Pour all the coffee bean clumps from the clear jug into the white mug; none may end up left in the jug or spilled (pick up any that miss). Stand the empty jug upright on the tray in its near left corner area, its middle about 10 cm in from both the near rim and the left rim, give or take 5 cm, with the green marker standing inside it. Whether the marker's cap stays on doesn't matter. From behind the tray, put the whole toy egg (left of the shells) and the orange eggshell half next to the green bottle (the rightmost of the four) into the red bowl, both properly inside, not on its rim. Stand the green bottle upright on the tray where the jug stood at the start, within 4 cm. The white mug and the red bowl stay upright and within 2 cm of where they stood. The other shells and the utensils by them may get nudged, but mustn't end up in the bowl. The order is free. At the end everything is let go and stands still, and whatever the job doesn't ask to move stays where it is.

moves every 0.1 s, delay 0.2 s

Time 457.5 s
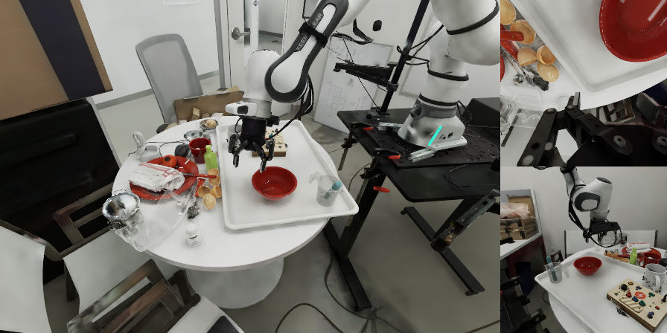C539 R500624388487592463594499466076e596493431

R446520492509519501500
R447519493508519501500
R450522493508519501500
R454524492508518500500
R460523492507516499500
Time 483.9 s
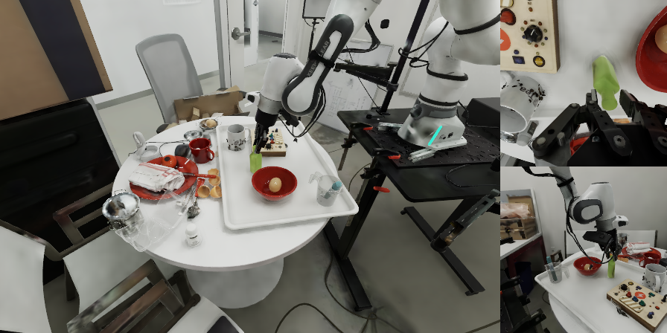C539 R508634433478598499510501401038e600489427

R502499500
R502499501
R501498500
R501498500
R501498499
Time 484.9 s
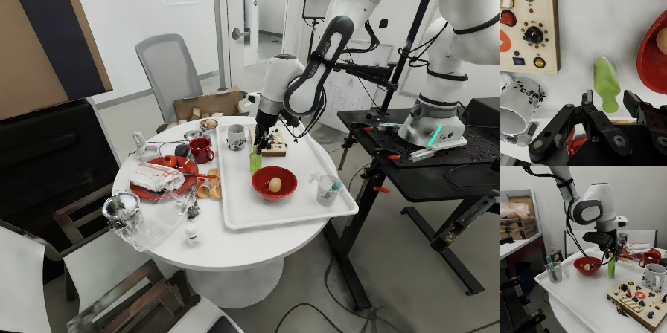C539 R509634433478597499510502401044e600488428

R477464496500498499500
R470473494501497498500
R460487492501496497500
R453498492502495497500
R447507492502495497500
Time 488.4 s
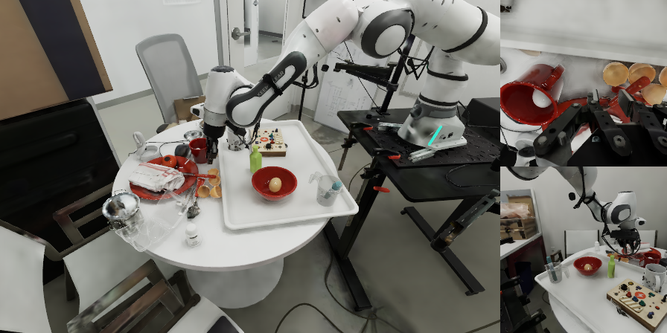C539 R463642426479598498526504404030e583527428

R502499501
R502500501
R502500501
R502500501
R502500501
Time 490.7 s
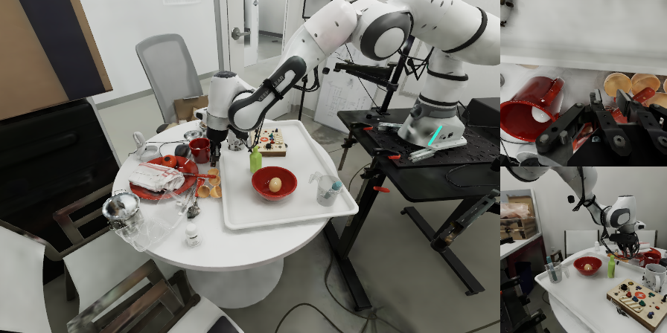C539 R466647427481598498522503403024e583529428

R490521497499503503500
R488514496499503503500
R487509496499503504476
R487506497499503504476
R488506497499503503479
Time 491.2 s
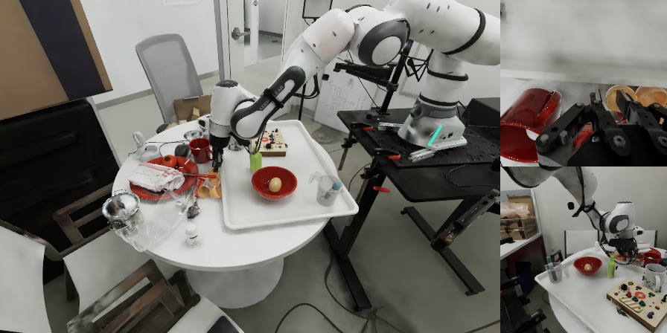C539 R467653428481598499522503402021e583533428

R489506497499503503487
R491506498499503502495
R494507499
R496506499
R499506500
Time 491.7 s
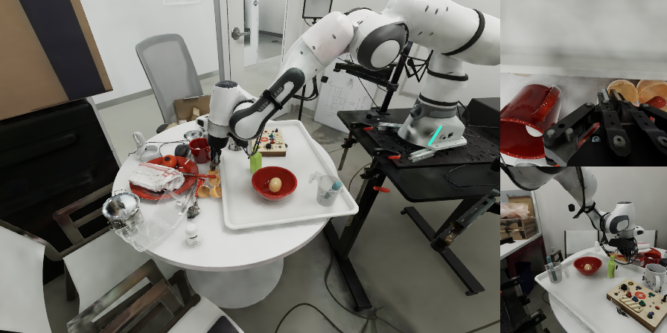C539 R465653427478598498519503402004e583535428

R501506500
R502506500
R502506500
R502506500
R504492501
R506478503
R508457505
R510437506
R512428506
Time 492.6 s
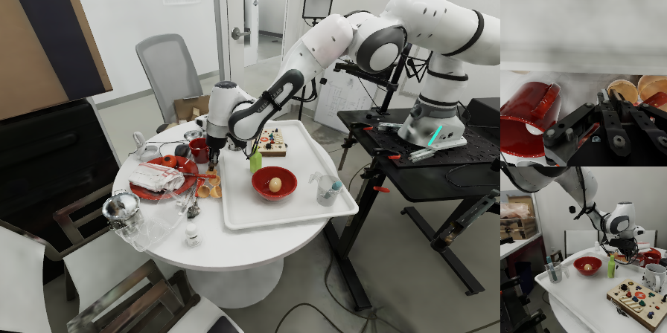C539 R463652427477597498518503402004e583534428

R517427504
R521447502501498497496
R524466500501497496496
R523481499501497496496
R521489499501497496496
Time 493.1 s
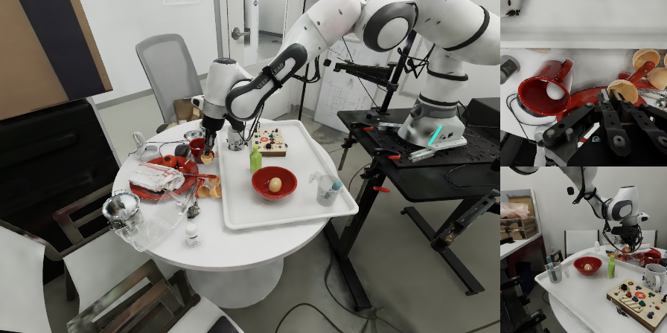C539 R461635429474597498516502401004e584523428

R518489499501497496496
R515487499501497497496
R513486499501497497496
R512489500500498497496
R511495502
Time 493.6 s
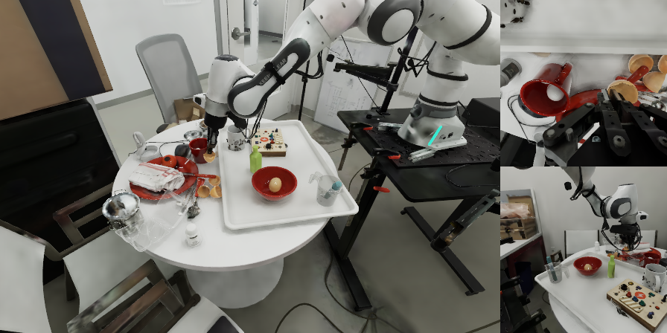C539 R464633429476597499517503402004e585519428

R508500503
R504503503
R501504502
R498503501
R496502500
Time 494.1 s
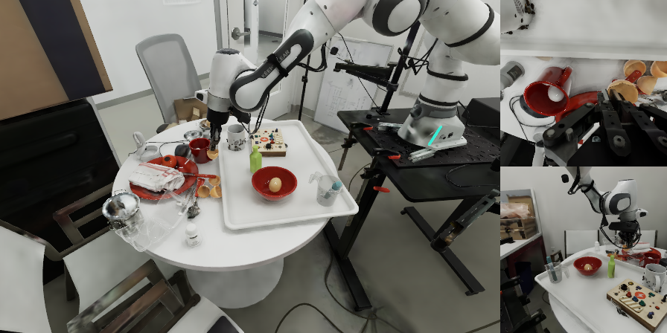C539 R467631429479598498519502402004e586514427

R496501500
R496501500
R496501500
R496501500
R496501500
R496501500
R496501500
R497502500
R497503500
R498503500
R499502500
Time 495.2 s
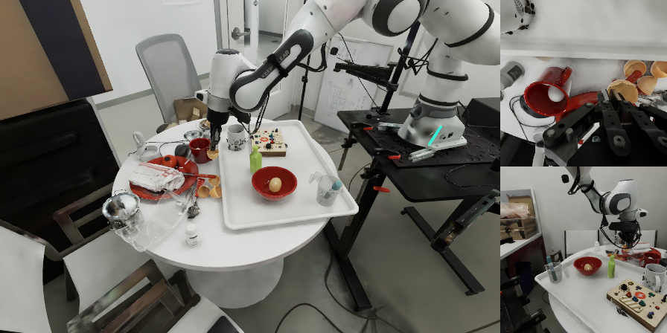C539 R467630429478598498519502402004e586515427

hold
hold
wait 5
R514499492
R527499485500500499496
R529499485
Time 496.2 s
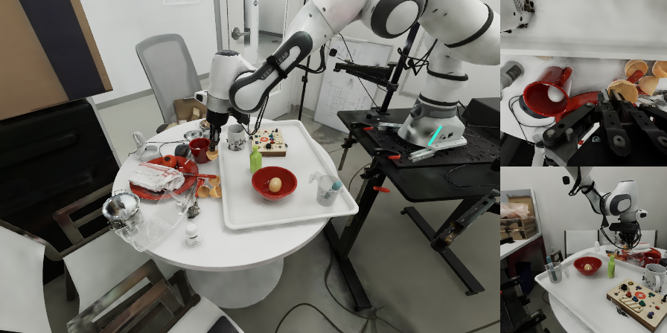C539 R466631429478598498519502402004e586515427

R538496481
R545493479500501499496
R552491477500501498496
R546490483
R548490483
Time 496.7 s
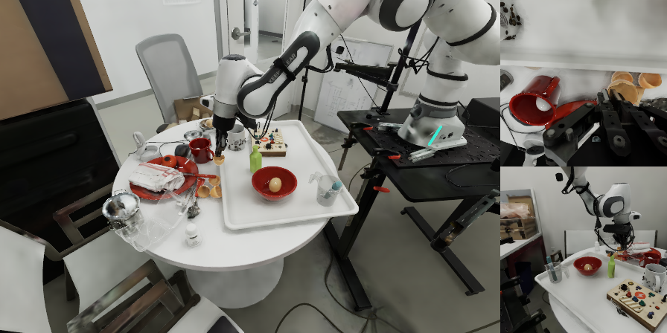C539 R475633422480598497521501402004e589510424

R550490484500503499496
R554491481500503498496
R546492485500503498496
R547491485
R549491485499503499496
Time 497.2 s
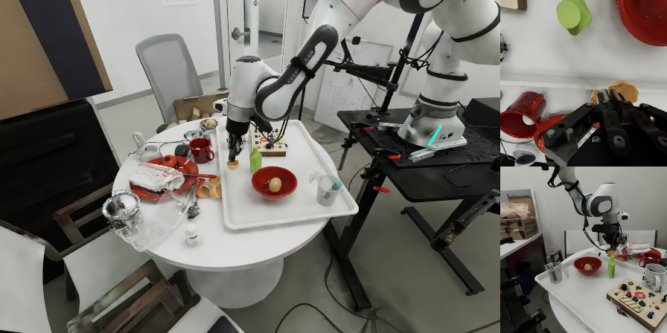C539 R489633414484599497521501402004e594501420

R553491484
R545491488
R546495486499503499496
R548499485499503499496
R548502485499503499496
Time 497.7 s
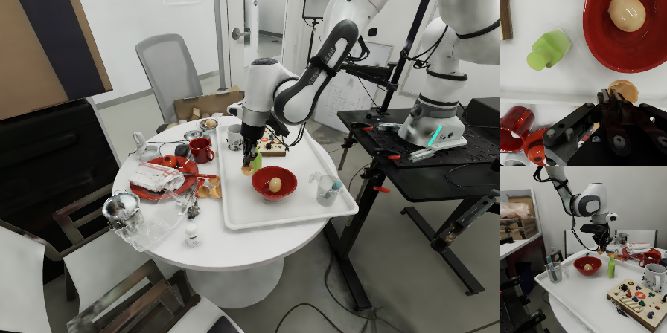C539 R501633407486599497522500402004e598495417

R540515489499503500496
R530527494499504501496
R520528500499504501496
R512530504500504501496
R506531506500503501496
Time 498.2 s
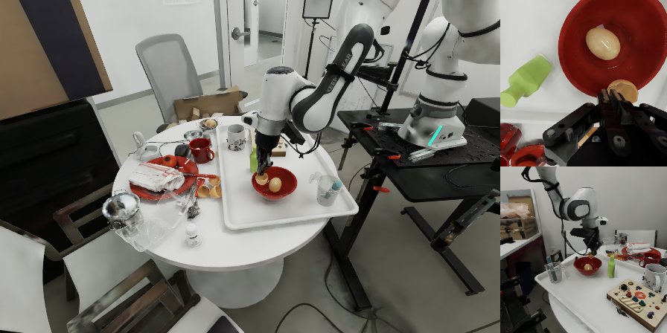C539 R512638401488599496522499402004e600493415

R502528506500503502496e488517503
R499525505499503502496e488517503
R497517505499503502496
R497509505500502502496
R497504504500502502518
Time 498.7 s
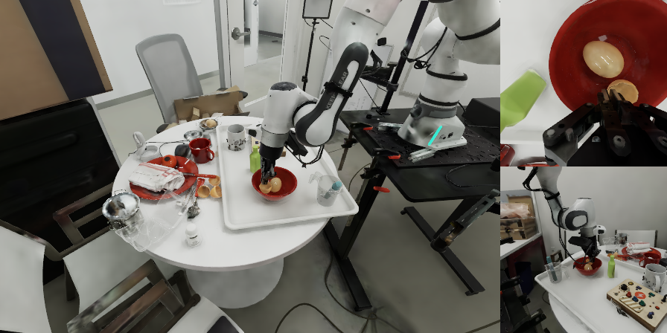C539 R515648402489599496521499402004e597498415

R498501503500502502518
R499500503500502502517
R499501504500502502509
R500501504
R502502504
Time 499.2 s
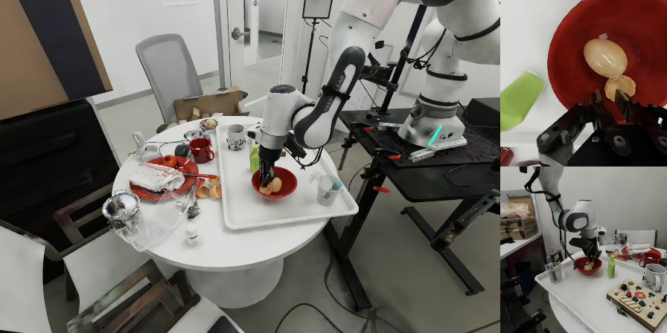C539 R514649402488599496521499402022e596500415

R503501503
R503500501
R503499500
R502498499
R502498499
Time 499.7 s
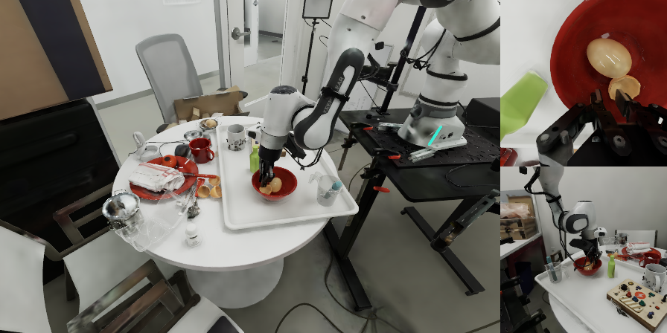C539 R514650403487599496519499402022e596500415

R503486499
R504474500
R507456501
R510441502
R514432503
R518429504501499497500
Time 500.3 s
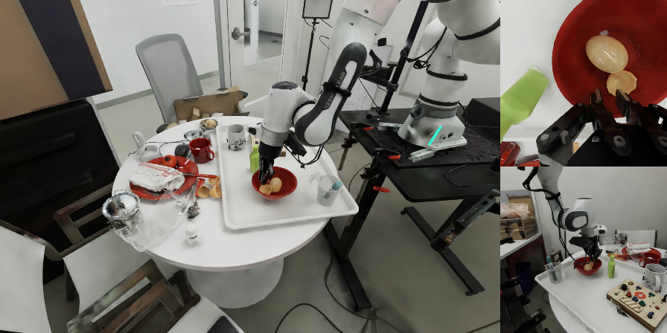C539 R513643403484599496518498402022e599495416

R519436504501499496500
R520445505502499496500
R518464506502499496500
R515480506502500497500
R512491506503500497500
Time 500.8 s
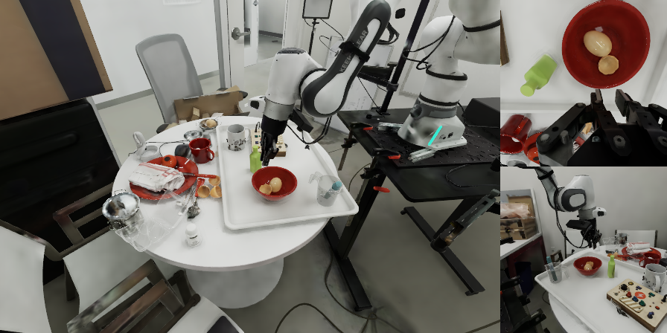C539 R515624402484599494519497402022e608483417

R510497506503499497500
R507497505503499497500
R506497504503499497500
R504496503502499498500
R503496502
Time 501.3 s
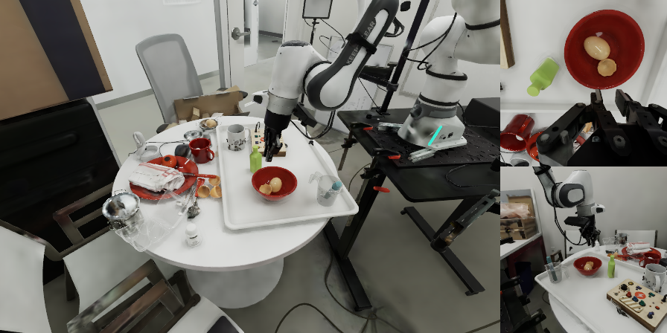C539 R517621403485599495519498402022e611480418

R501496501
R501498501
hold
hold
hold
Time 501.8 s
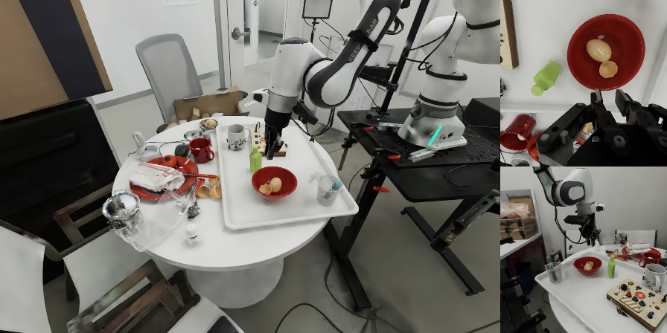C539 R518620404487599497519499402022e612479418

hold
hold
hold
hold
hold
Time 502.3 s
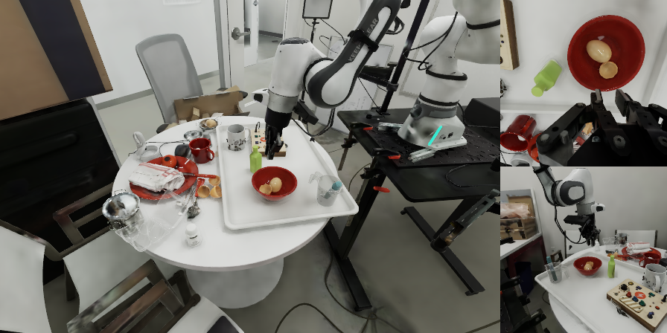C539 R518620404487599497519499402022e612479418

hold
hold
hold
hold
hold
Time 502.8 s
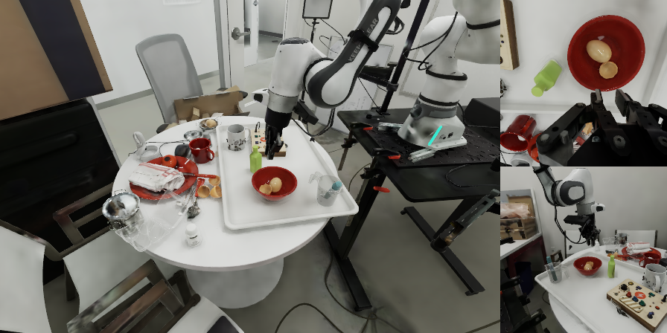C539 R518620404487599497519499402022e612479418

hold
hold
hold
hold
hold
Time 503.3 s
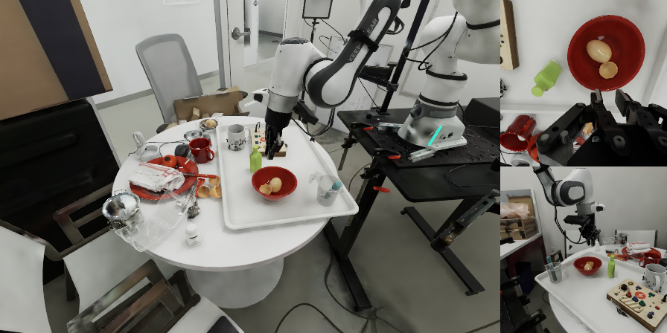C539 R518620404487599497519499402022e612479418

done
